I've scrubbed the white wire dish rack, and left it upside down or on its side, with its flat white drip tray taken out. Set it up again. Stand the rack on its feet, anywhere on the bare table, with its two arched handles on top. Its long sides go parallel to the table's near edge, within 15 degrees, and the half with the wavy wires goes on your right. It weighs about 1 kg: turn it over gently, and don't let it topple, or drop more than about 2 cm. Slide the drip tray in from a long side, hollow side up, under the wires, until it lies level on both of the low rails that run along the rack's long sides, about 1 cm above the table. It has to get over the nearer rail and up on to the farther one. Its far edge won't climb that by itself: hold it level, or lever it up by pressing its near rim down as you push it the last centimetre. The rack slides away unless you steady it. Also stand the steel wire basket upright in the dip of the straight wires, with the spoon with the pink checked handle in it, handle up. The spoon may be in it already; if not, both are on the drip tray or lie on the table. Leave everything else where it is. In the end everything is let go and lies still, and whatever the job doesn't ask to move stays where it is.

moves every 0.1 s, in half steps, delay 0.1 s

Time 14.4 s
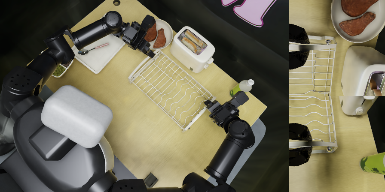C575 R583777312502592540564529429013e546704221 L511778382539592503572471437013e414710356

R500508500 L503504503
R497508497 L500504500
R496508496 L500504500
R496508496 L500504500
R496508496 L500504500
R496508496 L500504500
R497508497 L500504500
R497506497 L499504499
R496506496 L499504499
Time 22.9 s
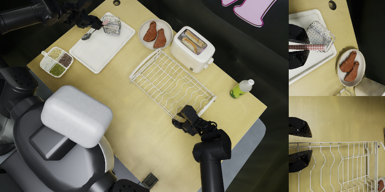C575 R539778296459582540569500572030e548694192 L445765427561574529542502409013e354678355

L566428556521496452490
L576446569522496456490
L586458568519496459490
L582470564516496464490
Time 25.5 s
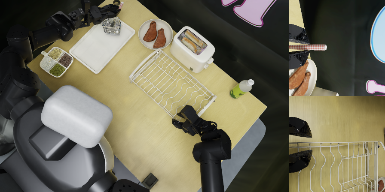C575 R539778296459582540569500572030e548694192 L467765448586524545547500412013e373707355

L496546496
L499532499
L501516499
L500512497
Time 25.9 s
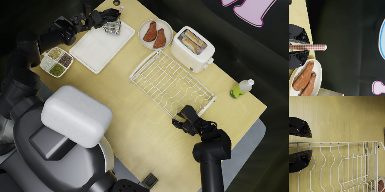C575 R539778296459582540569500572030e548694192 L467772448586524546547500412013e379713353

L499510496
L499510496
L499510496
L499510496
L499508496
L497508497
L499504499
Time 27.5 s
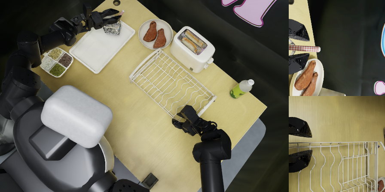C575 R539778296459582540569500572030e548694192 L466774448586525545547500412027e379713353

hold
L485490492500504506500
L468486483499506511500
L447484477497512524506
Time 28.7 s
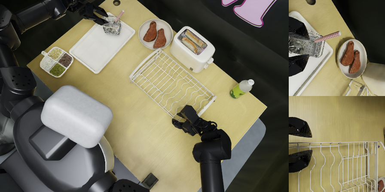C575 R539778296459582540569500572030e548694192 L449771435559580509505508400033e369688361

L492486483493528546500
L495490488495520534500
L500492492496514522500
L496500498498506513500
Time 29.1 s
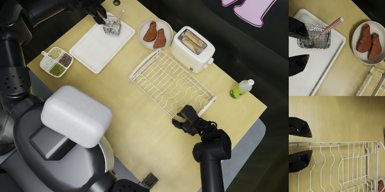C575 R539778296459582540569500572030e548694192 L447769432536593497487502401033e378686365

hold
hold
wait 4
L506518497
L513538496
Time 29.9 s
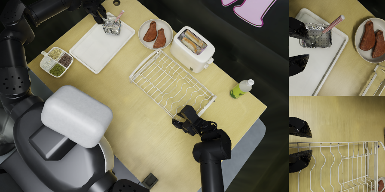C575 R539778296459582540569500572030e548694192 L447769432530595496484501401033e382687366

L517560492500500500491
L520570493500500500491
L516564491499500501489
L515552492497500500494
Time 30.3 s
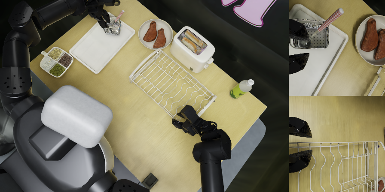C575 R539778296459582540569500572030e548694192 L450778432531595497484502401027e386690366

L507528496497500500476
L500510497499500501478
L500500500500500500487
hold
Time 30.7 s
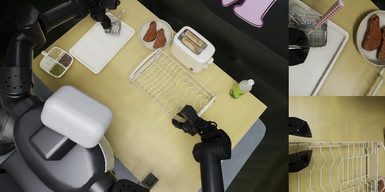C575 R539778296459582540569500572030e548694192 L452785431530595495484500401002e390693365

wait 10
L501482499
L503462495
L509424492
L513396488
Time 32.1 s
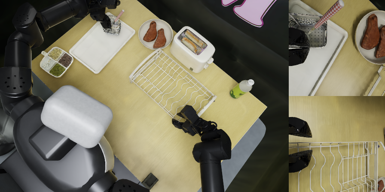C575 R539778296459582540569500572030e548694192 L452782429530595495484499401002e388692366

L525382480503504497499
L531380469503508497499
L544402447501516499499
L553424433503524500499
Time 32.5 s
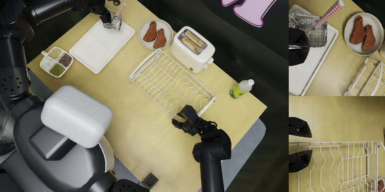C575 R539778296459582540569500572030e548694192 L456759423530595493481499402002e382684366

L564454410503532500499
L569472400501536499499e510508502
L571480393500538500499e521514503
L577482391500538500499
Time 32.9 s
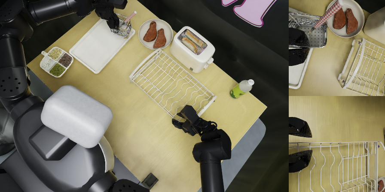C575 R539778296459582540569500572030e548694192 L467750407528595489462500407002e381681367

L578482389501540499499
L577482391501540499499
L581484395500532500499
L586486398500524500499
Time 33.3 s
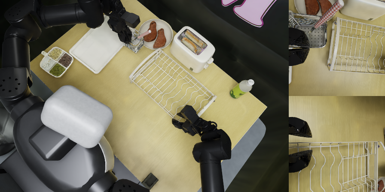C575 R539778296459582540569500572030e548694192 L483747383524595481437500423002e391683368

L590492403501514499499
L594496404501508499499e594522491
L593498409e597522485
L590498408
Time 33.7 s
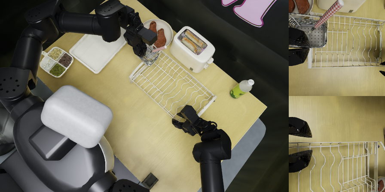C575 R539778296459582540569500572030e548694192 L501746364522595479430500428002e407686367

L569512436
L551526455
L525558477
L512578486
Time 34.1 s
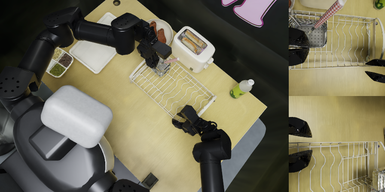C575 R539778296459582540569500572030e548694192 L514749352523595479430501429002e420690363

L500572494
L499554496
L501524499
L501508499
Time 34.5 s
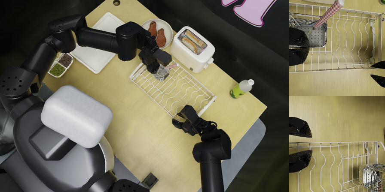C575 R539778296459582540569500572030e548694192 L514762350522595479430500429002e421696361

L504498499
L504498502
hold
hold
hold
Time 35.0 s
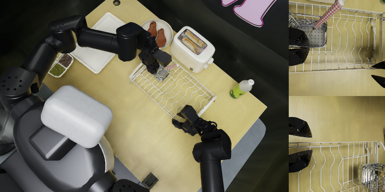C575 R539778296459582540569500572030e548694192 L514762350522595479430500429002e421696361

hold
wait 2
L500522500
L500544500
L496554496
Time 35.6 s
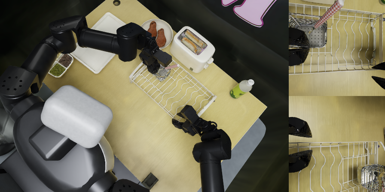C575 R539778296459582540569500572030e548694192 L515764351523595479430501429002e421697361

L496550496
L499538499
L497530500
L499516499
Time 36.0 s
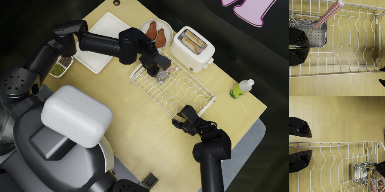C575 R539778296459582540569500572030e548694192 L515772350522595479430501429002e421701359

L499508499
L499504499
L499504499
L499504499
L499504499
L497504500
L497504500
L497504500
L497504500
L497504500
L497504500
L497504500
L497504500499498501519
L497504500499498501519
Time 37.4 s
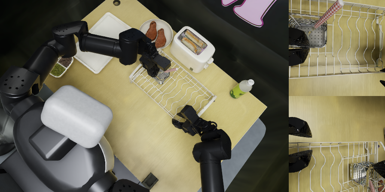C575 R539778296459582540569500572030e548694192 L515774351522595479430501429002e421701359

L499502499500500500515
L501496499500500500506
hold
hold
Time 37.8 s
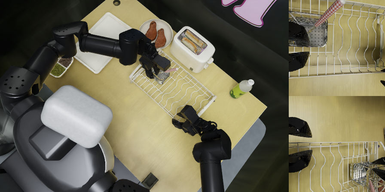C575 R539778296459582540569500572030e548694192 L515774350522595479430500428020e420702359

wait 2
L496480504
L491462508
L483448523504498496507
L476442533506496492507
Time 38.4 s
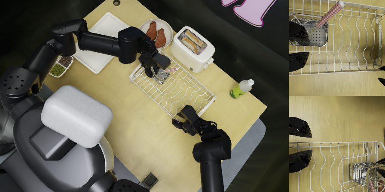C575 R539778296459582540569500572030e548694192 L514771350521595478430499429020e420700360

L458462552515490484506
L443484568522482477500
L419502581527478470500
L409502590532476466500
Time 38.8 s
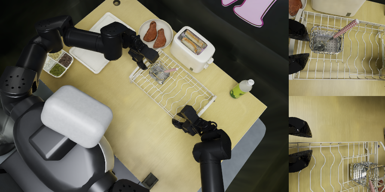C575 R539778296459582540569500572030e548694192 L507763361533594491436515424027e406699363

L399508594532470466500
L400510590532468466500
L404526576525458474500
L410540562519448480500
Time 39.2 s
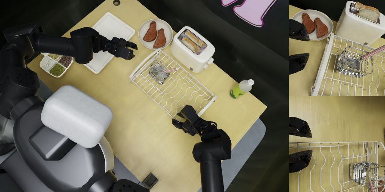C575 R539778296459582540569500572030e548694192 L487764383556578526466551421027e374704356

L429552534511444485500
L441562518503440489500e509610417
L457564506501438489500e536624400
L459566505498438489500
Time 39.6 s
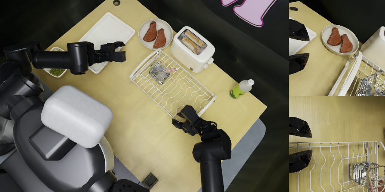C575 R539778296459582540569500572030e548694192 L474772391549569553501561420027e368716345

L460566504496438490500
L456566508496436490500
L459566502496438490500
L457566503496440493500
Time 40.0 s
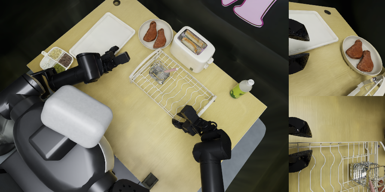C575 R539778296459582540569500572030e548694192 L464786394522565572544559433027e382738320

L469552501496456493500
L477536502497470494500
L484516503499484499500
L494508500
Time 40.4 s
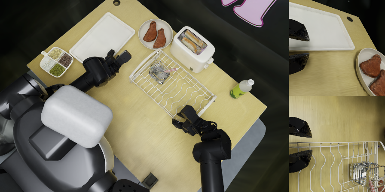C575 R539778296459582540569500572030e548694192 L459795395504566575564556447027e394744306

L497498503
L497498503
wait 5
L501514513
L500528524
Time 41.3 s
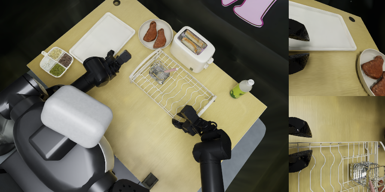C575 R539778296459582540569500572030e548694192 L459796395503566575564556448027e395744306

L498538534
L497542538
L497536532e495492537
L497528527e494492535
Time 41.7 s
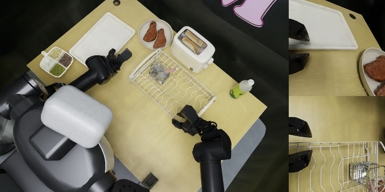C575 R539778296459582540569500572030e548694192 L459803401503566575565555448027e395744309

L497516521501500501487
L498516507501500501487
L497516497499502501476
L495512497497502503482
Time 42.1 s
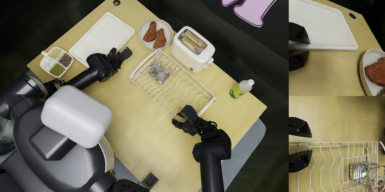C575 R539778296459582540569500572030e548694192 L459805405503565576565556449018e395743313

L493508498497500503489
L493508495499500501489
L493508495499500501489
L493508495
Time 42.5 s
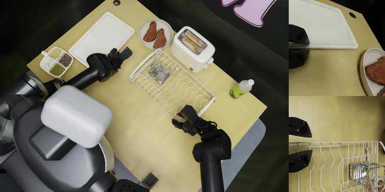C575 R539778296459582540569500572030e548694192 L460805405504566575565556448012e395743313

L495508497
L495508497
L495508497
L495508497
L495508497
L495508497
L495508497
L495508497
L495508497
L495508497
L495508497
L495508497
R493514507500502500494 L495488497
R485528513500502500494 L495470497
R475542514499500501491 L497448497501502499490
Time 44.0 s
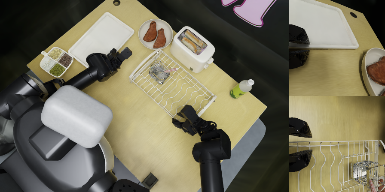C575 R539778297460582540570499571028e548694192 L459805404503567575564556448012e395743313

R475546514499500501493 L500432503506504497490
R478544514499500501492 L482446483504516499490
R479538513500500500494 L468462464503526497490e392480508
R487522509500500500490 L440478433504540499490e328450506
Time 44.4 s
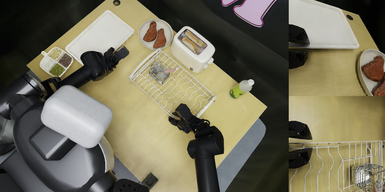C575 R535787301460582540570500571018e547699196 L456797400509568573560555442012e384740314

R491508502499500501492 L424482415506552500490
R499502501500500500487 L411488398503560503490
R499502501500500500491 L408488395501560501490
L408488397504560502490
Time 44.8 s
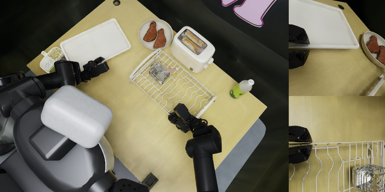C575 R534789301460582540570500571004e547700197 L443795384532567567540555426012e351726315

L407494393503560503490
L405496389500562503490
L404498390500560503490
L401500393501558504490
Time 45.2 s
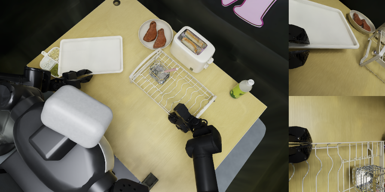C575 R534789301459582540570500571003e547700197 L424792359561565545501556417012e328687318

L402498394500558503490
L415498399499554501490
L427500401500552503490
L474500408500544500490
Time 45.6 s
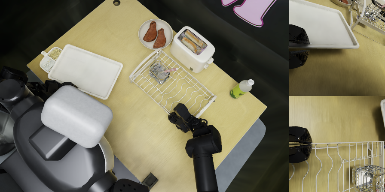C575 R533789301459582540570500571003e547700198 L406793337573566516466556425012e326672317

L512502414499534499490
L565502414499526496490
L598504412497520497490
L625500412497518494490
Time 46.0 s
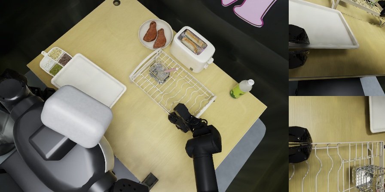C575 R533789301459582540570500571003e547700198 L406795323573568501449556434012e327671320

L632500414497516494490
L631500409497514494490
L630498408496512493490
L628496403496506493490
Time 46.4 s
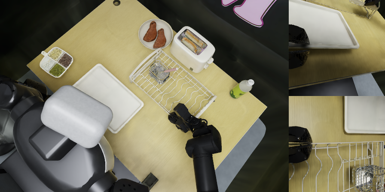C575 R533789301459582540570500571003e547700198 L431799305572569493441555441012e332687325

L630494408498502491490
L630492405496500493490
L625494406496498493490e543610386
L620494409496498493490e554596392
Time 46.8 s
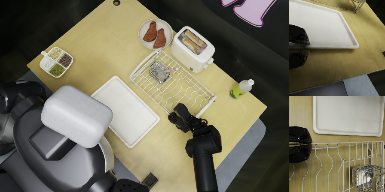C575 R533789301459582540570500571003e547700198 L453801287572569491440555442011e335709306

L611496414497498494490
L584492438
L561490454497500494490
L534492481
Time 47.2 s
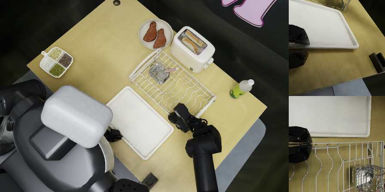C575 R533789301459582540570500571003e547700198 L470802272573567491441555441011e345723290

L519490491
L510490499
L510490499
L509490498
